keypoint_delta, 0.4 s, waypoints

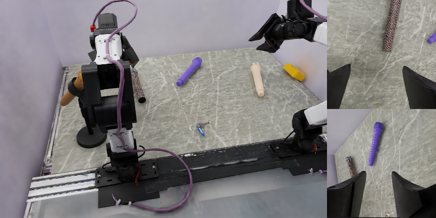R 358 435 903, -30 47 83, 73 67 -12, 45. L -161 485 784, -11 69 72, 86 -30 42, 87. Camera 687, 0 65 76, 100 1 0

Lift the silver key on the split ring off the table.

R499551475430474442411451497
